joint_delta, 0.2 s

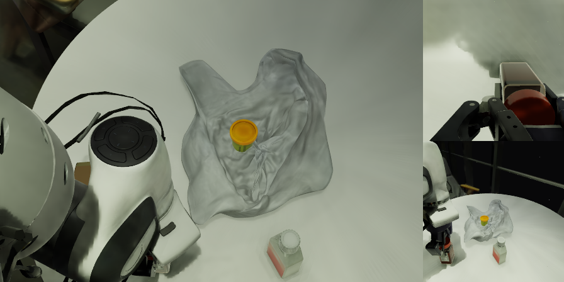R joints 21 16 -9 -151 8 167 68, 407 75 66, -1 0 -100, 90 44 -1, 43. Camera 217 -146 907, 42 25 -87, 51 -86 0

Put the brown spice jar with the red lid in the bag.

R509483488496488486508460
